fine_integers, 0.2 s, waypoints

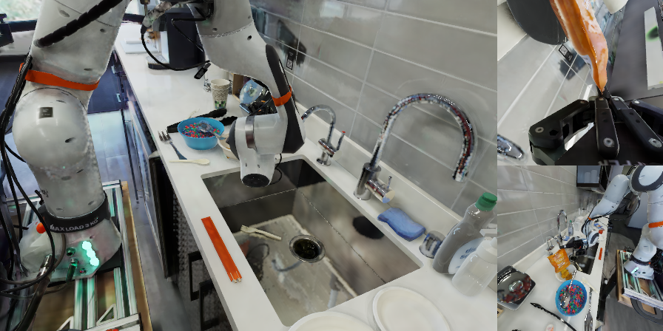R 560 241 218, 49 85 19, -72 27 64, 2. Camera 110 -602 609, 36 75 -55, 92 -39 7
56046,24111,21781,-2641,15187,14434,233

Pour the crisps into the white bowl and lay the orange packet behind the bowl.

55536,23812,23254,-2514,14769,14405,54
